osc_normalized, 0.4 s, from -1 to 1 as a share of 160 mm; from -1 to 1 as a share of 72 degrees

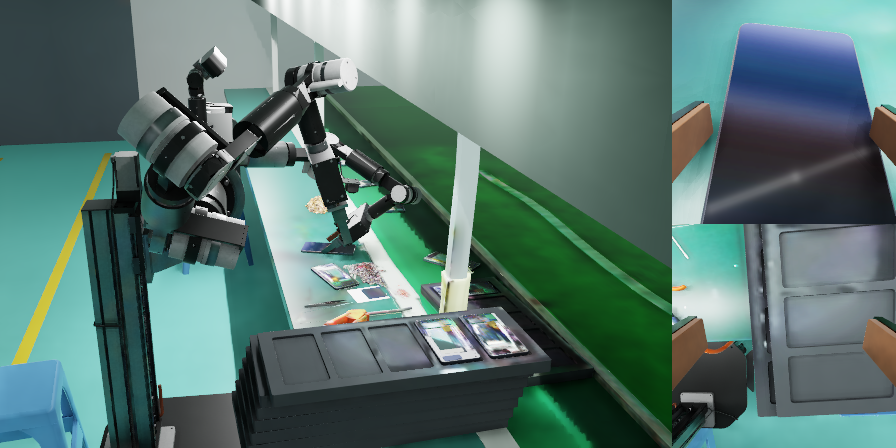R 280 -478 392, 28 3 -96, 0 -100 -3, 74. L 362 374 22, -70 31 -64, 31 94 12, 74. Camera 84 -1769 878, 13 93 -34, 99 -14 0

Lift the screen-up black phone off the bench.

[0.000, 0.000, 0.000, 0.000, 0.000, 0.000, -1.00, 0.014, 0.007, 0.032, -0.035, 0.014, -0.001, -1.00]
